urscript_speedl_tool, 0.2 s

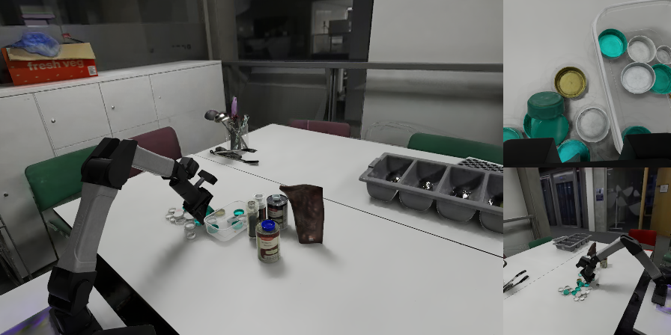R -225 620 913, 44 86 26, 60 -7 -80, 19. Camera 640, -2 41 91, 100 6 0

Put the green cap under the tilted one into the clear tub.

speedl(in_tool([-0.001, 0.002, 0.001, -0.01, 0.00, -0.01]), a=5)
rq_move(255)
